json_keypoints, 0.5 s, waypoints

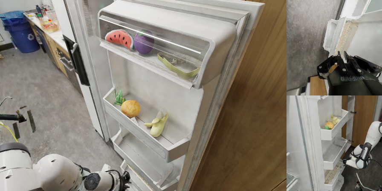R 595 -44 -102, 45 2 -89, 83 36 42, 20. Camera 438 -421 915, 47 60 -65, 77 -64 -3
{"arm": {"points": [540.8, -46.4, 5.6, 577.9, -51.2, -110.2, 611.1, -36.6, -93.2]}}

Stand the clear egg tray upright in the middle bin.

{"arm": {"points": [633.7, -22.6, -124.0, 679.8, -17.8, -236.6, 713.8, -14.9, -215.4]}}
